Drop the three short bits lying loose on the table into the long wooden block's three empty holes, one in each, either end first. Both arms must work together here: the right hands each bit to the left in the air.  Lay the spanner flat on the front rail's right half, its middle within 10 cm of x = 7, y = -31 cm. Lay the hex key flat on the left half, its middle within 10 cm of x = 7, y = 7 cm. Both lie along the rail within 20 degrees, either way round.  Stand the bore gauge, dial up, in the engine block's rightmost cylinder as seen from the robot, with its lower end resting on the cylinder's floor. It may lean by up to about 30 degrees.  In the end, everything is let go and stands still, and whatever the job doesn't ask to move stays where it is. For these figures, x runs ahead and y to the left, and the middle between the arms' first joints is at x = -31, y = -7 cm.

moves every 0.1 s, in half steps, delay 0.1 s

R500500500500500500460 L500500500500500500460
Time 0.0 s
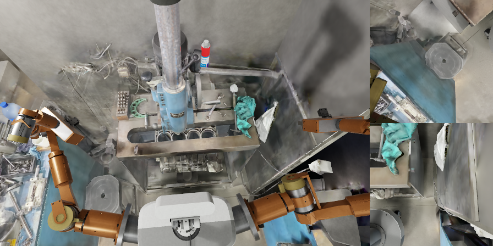C561 R629681351499584554600497507084e699659286 L383695348496596526577519439084e342693350

R502496502502500500460 L502498500500500498460
R502496502502500500461 L502498500500500498460e479490486
R502498500500500500476 L500500500500500500474e479490486
R502498500500500500491 L500500500502500500490
hold
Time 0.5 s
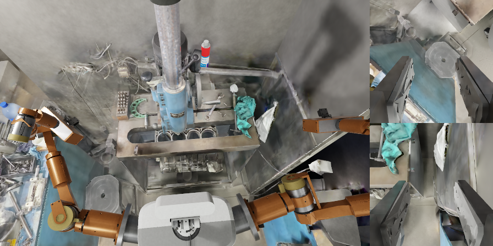C561 R629681351499584554600497507027e699659286 L383695348496597526577519439024e340692349

hold
hold
hold
hold
hold
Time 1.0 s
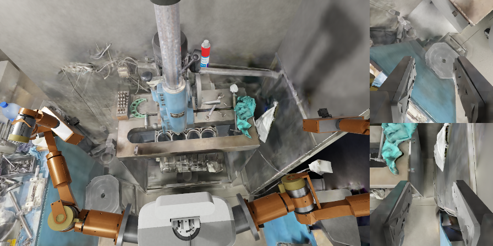C561 R629681351498584554600497507026e698657285 L383695349497596526576519438023e340692349

hold
R498498502500502500500e496492496
R496496504496504502500e491478493
R493492507492508503500e485462491
R487488513490512503500e475444488
R480484520486514505500e465426491
R474482530483516507500e452414496
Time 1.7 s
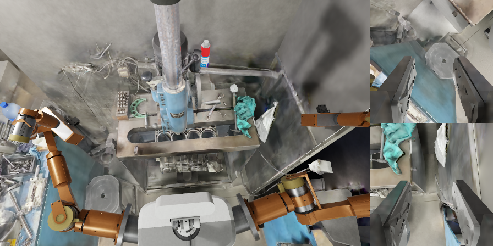C561 R626678354500588548600501499026e692646285 L383695349497596526576519438023e340692349

R465482541484520505500e437402507
R453486554482522505500e422394524
R442494568482524505500e406392541
R431504583482524503500e391396561
R422518594484522503500e381410581
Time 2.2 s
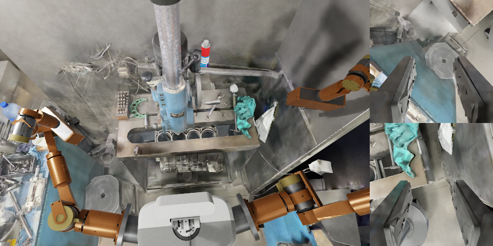C561 R612675370503594533598505478026e671622293 L383695349497596526576519438023e340692349

R409536603486520501500e370424598
R401558610484520501500e360446617
R392584614484518501500e353468633
R389606609486516501500e357496637
R383630601486514501500e356522641
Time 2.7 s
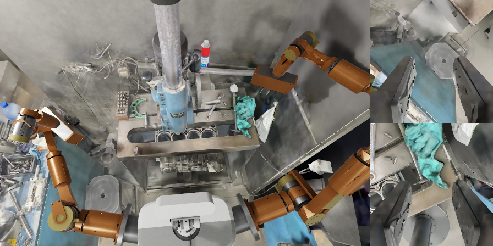C561 R585692399505598519592503460026e636610322 L383695349497596526576519438023e340692349

R383646587484512503500e362546637
R388658571484510503500e371566628
R393664556486510503500e384582615
R401658536488508503500e400588598
R410652521488506503500e411590583
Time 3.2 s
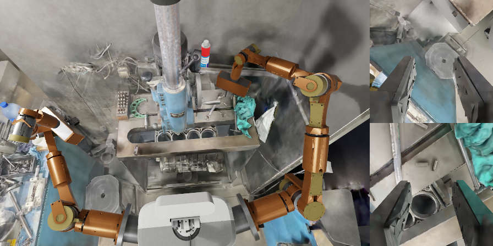C561 R555732417503600507587501451026e605624353 L383695349497596526576519438023e340692349

R425632510490506503500e429582562
R440612501492504503500e444572548
R456580496494502504500e463552531
R474548498e478532518
R492518499e491512507
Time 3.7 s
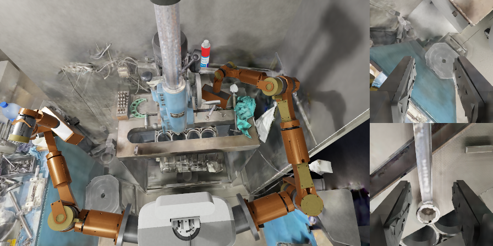C561 R541758418501600500586499448026e591641366 L383695349497596526576519438023e340692349

hold
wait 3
R505504508
R511508519
R509508517e519524516
R509508517e523526518
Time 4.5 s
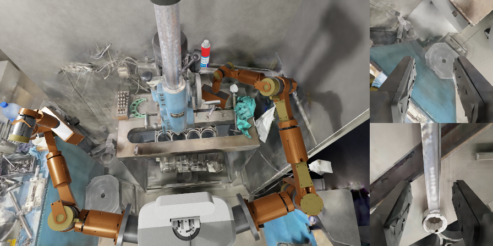C561 R541759420500600500586500449026e591644368 L383695349497596526576519438023e340692349

R509510519498498502500
R507508515
R509508517
R510510521500498500500
R507508515
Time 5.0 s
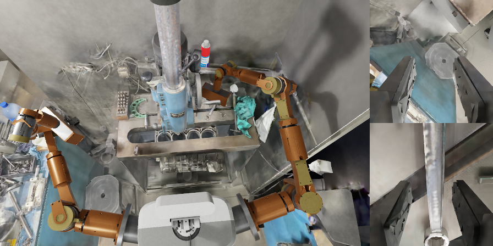C561 R543761425500600499587500450026e593649371 L383695349497596526576519438023e340692349

R509508515
R510508521
R509508515500498500500
R507512511
R507516515
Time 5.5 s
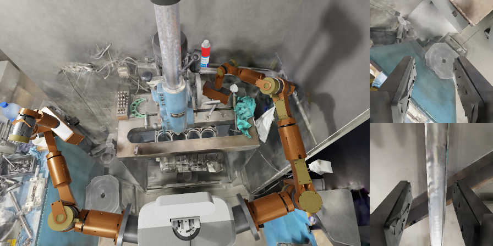C561 R546763429500600499587500451026e594653373 L383695349497596526576519438023e340692349

R503524508e505524510
R500528502e505522510
R502516500
R502506500
hold
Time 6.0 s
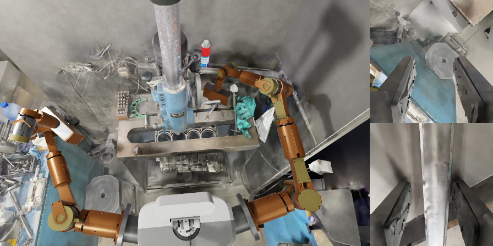C561 R546768430500600499587500451026e594657374 L383695349497596526576519438023e340692349

R500502500500498500474
R498500500500498500474
R498500500500500500487
R500500500500500500487
R500500500500500500487
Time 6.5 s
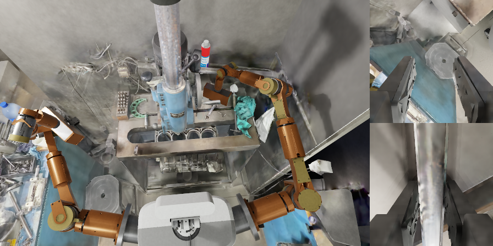C561 R546768430500600499587500451014e595655374 L383695349497596526576519438023e340692349

R500478500
R500454498
R511444493502494502490
R519448486504486506490
R534450477507478511490
R543452469509474513490
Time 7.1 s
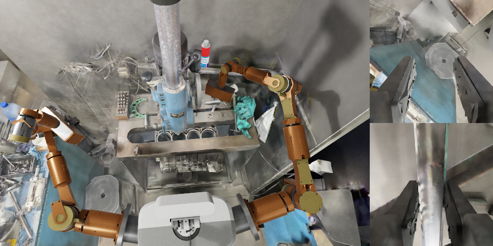C561 R550756427495600501592505461014e604648370 L383695349497596526576519438023e340692349

R549448468509472513490
R549448466509472515490
R528472480505484508490
R508490497
hold
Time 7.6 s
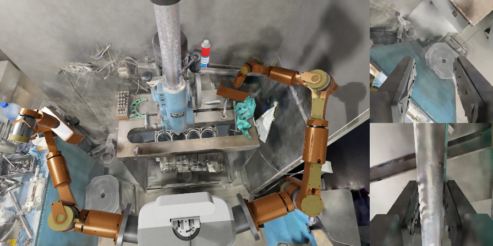C561 R560747422486599506596515478014e622638363 L383695349497596526576519438023e340692349

hold
hold
R498502496500498500490e498502502
R495508486500488498490e498500502
R490512471500472496490e496500500
R487518457500460494490e496498500
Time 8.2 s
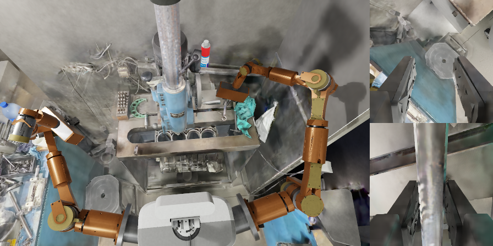C561 R559748418487599504598513488014e622638363 L383695349497596526576519438023e340692349

R486522445503450492490e494498500
R485526437503440492490e494498500
R486528429503432490490e494498500
R486526423503428490490e494496500
R487524419501424492490e494496498
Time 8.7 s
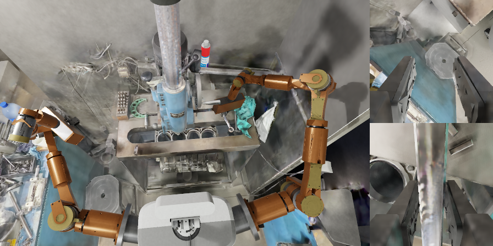C561 R555755400493600501589506546014e621638363 L383695349497596526576519438023e340692349

R490524419500422494490e494496498
R492522419502422494490e494496498
R494518419502424494490e494496498
R498516426500428496490e494496498
R499514434500434496490e494496498
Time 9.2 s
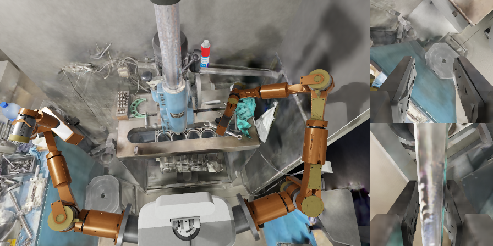C561 R553760379498600499534502594014e619637362 L383695349497596526576519438023e340692349

R501510444500442496490e494498500
R502508454500454498490e496498498
R501506466500466500490e498498498
R500504480500480500490e498498500
R500502494e500500500
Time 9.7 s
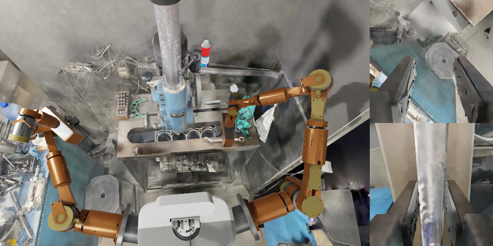C561 R554762368500600499497501600014e618636362 L383695349497596526576519438023e340692349

hold
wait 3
R500506500
R500514500
R500518500
R500518498
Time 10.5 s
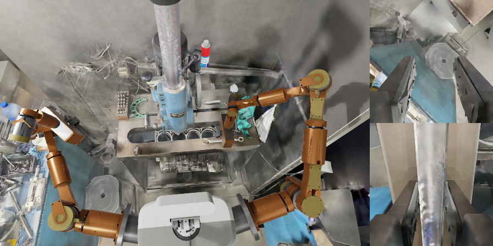C561 R553764368500600499496501600014e617637363 L383695349497596526576519438023e340692349

R500514498
R500512500
R502506500500500500514
R502504500500500500510
R500498500
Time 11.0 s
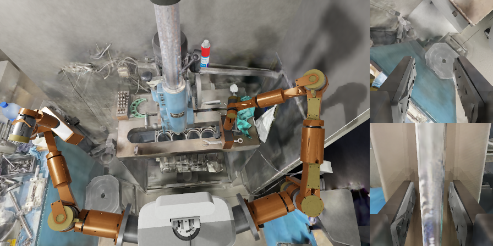C561 R553767368500600499495501600026e616638364 L383695349497596526576519438023e340692349

R500494500
R501478508498502500500
R503462514494502500500
R505452535486506501500
R508450551478508502500
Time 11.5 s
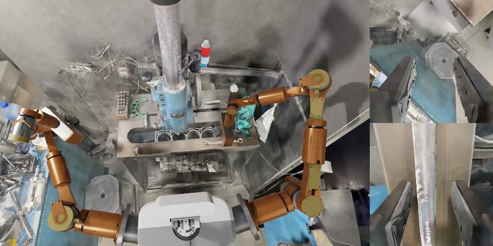C561 R553759372500600494496506600025e619638363 L383695349497596526576519438023e340692349

R505472533486506503500
R502496506
hold
hold
hold
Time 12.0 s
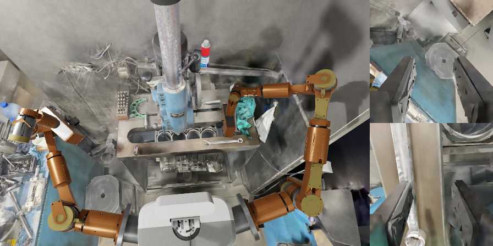C561 R555756376499599488499512599025e624642365 L383695349497596526576519438023e340692349

R496502520502508498500e498508506
R491508565506524498500e496530520
R489516617510542499500e497556534
R498526646512556497500e497574540
R516534646510562495500e499582540
R526530621508556495500e500570530
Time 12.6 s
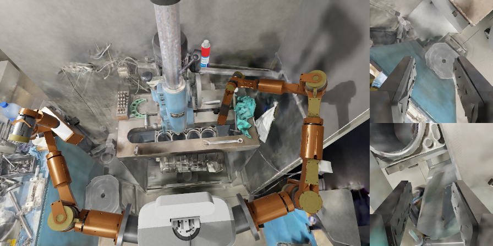C561 R554760406498600497540503592025e623653370 L383695349497596526576519438023e340692349

R524524574504536496500e501548518
R510512527500514498500e501520508
R502504504
hold
hold
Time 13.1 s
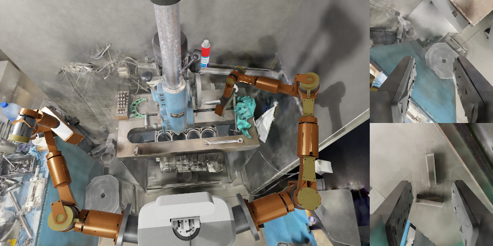C561 R557764415500600499554501584025e623662374 L383695349497596526576519438023e340692349

hold
R500506502
R498512502
R498516502
R498516502
R500514500
R500514500
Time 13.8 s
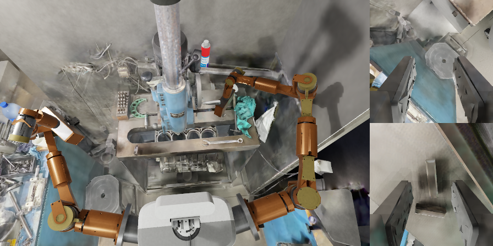C561 R556767416500600499554501584025e622663375 L383695349497596526576519438023e340692349

R500510500
R500506500
R500502500500500500475
R500500500502500500476
R500500498500500500495
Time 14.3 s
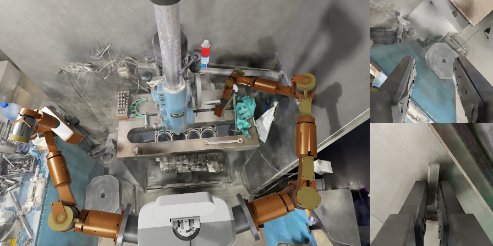C561 R556768416500600500555500584002e622664375 L383695349497596526576519438023e340692349

hold
hold
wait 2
R500480500
R500460500
R502454496506500500496
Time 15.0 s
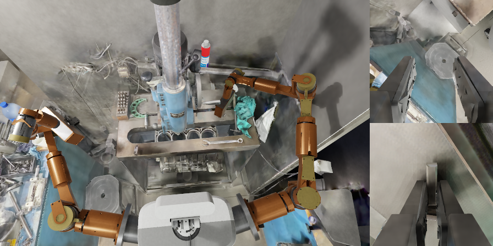C561 R556765415500600499554501584004e623661374 L383695349497596526576519438023e340692349

R505456492510502501496
R515460483516504499496
R522462478522506498496
R526462474526504496496
R526462472528504496496
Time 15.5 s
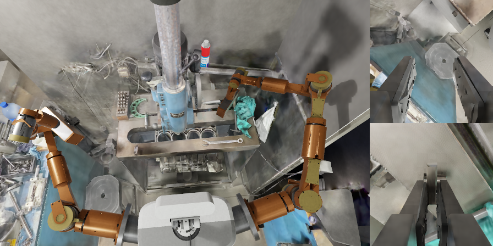C561 R560755410502599516558486581004e628651369 L383695349497596526576519438023e340692349

R515478485516502499496
R502492498
hold
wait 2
R485502487500494502496e494494500
R444504451495474510496e484484495
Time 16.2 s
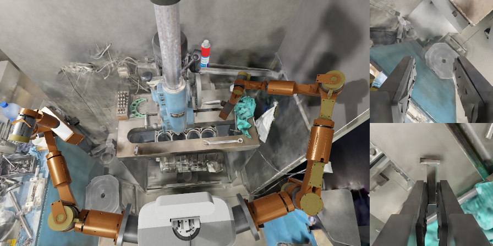C561 R561752408501597523557480580004e630644364 L383695349497596526576519438023e340692349

R401504404491452517496e473472492
R379502364488440523496e463462487
R377498338486436527496e457456483
R395492335488440527496e458456479
R420490351492450523496e462460479
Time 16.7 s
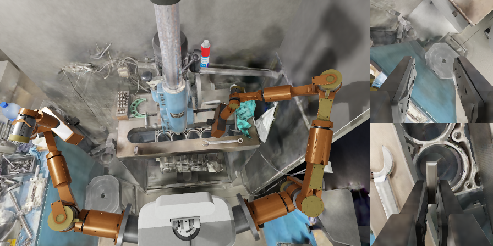C561 R532752372471596505510498599004e623636361 L383695349497596526576519438023e340692349

R447490383495464518496e467468481
R471492431497480512496e481480486
R490496475500492504496e493492493
R498500496
hold
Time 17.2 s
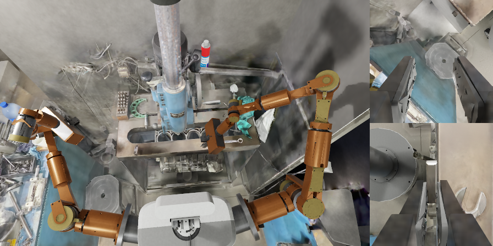C561 R524751355463593496492501600004e618631358 L383695349497596526576519438023e340692349

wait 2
L506502500498498500500e500498500
L526512500494492498500e502496500
L552528498490486495500e504494500
L572542498486480495500e506490502
L587558497482474495500e508488503
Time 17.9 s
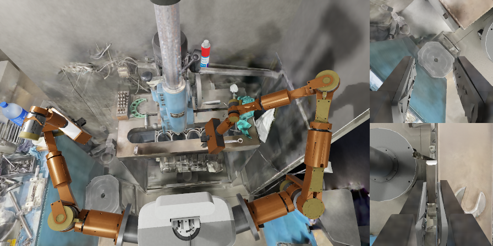C561 R524751355463593496492501600004e618631358 L393701348497598519583513445023e341690349

L595572496480468494500e512488503
L597584494480464494500e514486505
L591594491480462496500e514488505
L585602489478460498500e515488507
L575604488480460498500e515490507
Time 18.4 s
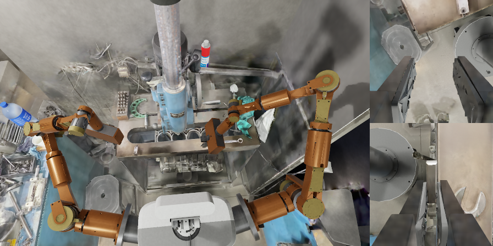C561 R524751355463593496492501600004e618631358 L418724346498600499597501477023e344687350

L561602487482462501500e514492505
L547594486484466501500e514494505
L535580487486470501500e512496505
L523560490490478503500e510496505
L511534493494488502500e506498502
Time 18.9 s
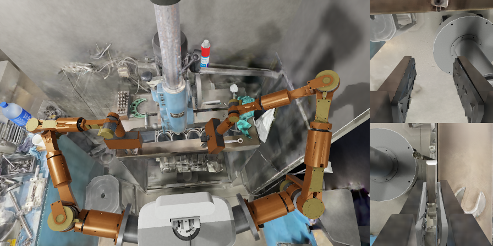C561 R524751355463593496492501600004e618631358 L431748343500599485600501507023e347685352

L502512496e500500500
hold
hold
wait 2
L510504505502500498500e504504502
L535514513503500490500e511520507
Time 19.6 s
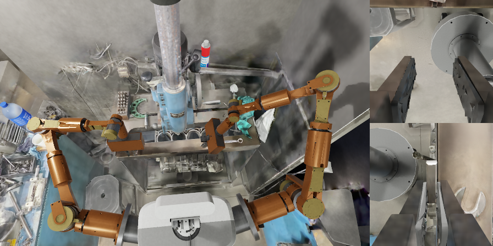C561 R524751355463593496492501600004e618631358 L432749343501599485600500508023e349688353

L569528520506500480500e517540513
L600540526508500471500e525562516
L626544528509500461500e531580517
L644540528508498454500e535596513
L661532525508498448500e542610507
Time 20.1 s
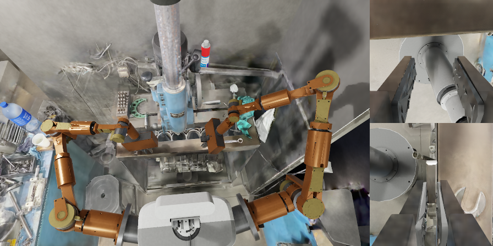C561 R524751355463593496492501600005e618631358 L460758351531595493595470508023e355704355

L665516517510500445500e542618497
L659500513509498441500e543624487
L650486508507498440500e540624477
L630474504507496444500e541618469
L608466499506496448500e537608463
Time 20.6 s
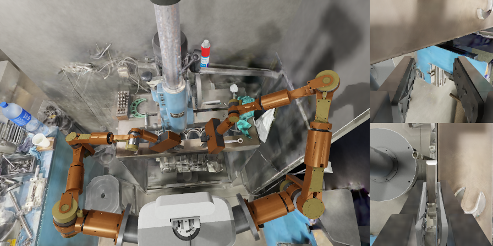C561 R524751355463593496492501600005e618631358 L502756355576566502565424505023e365733352

L586462501506496454500e531594460
L564462501505496462500e527578464
L542468499502496470500e521556470
L522482498501498484500e510532481
L508496499e505512492
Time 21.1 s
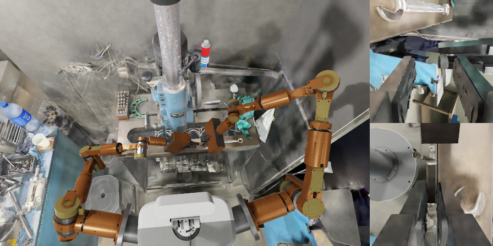C561 R524751355463593496492501600005e618631358 L517748355592539507539408503023e372751345

hold
hold
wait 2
L506500500
L512502499
L514502497
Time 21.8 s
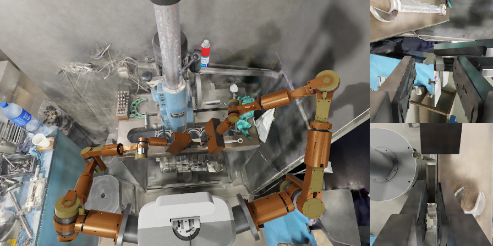C561 R524751355463593496492501600005e618631358 L519748355592538507538408503023e374753344

L514500499
L514502499
L514502499
L508500499500500500477
L502500498500500500477e506510495
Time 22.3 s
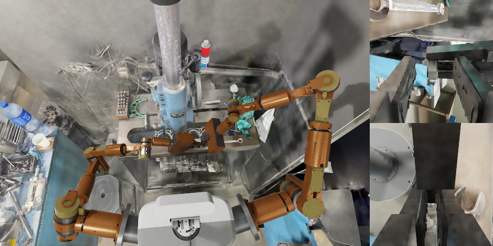C561 R524750355463593496492501600005e618631358 L522748355592539507538408503005e377753344

Le504510494
hold
hold
R500500500500500500516
R500500500500500500516
